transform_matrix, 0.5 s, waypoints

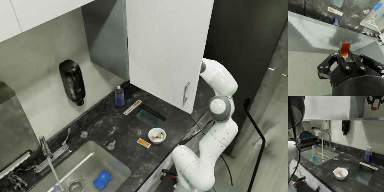R 549 -380 553, 67 19 -71, -25 97 3, 39. Camera -178 678 1419, 41 -59 -70, -82 -57 0
matrix: -0.695 -0.250 0.674 0.549 -0.160 0.968 0.194 -0.380 -0.701 0.027 -0.713 0.553; gripper: 0.039

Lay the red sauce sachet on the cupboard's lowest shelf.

matrix: -0.694 -0.192 0.694 0.561 -0.138 0.981 0.134 -0.392 -0.707 -0.002 -0.708 0.564; gripper: 0.000
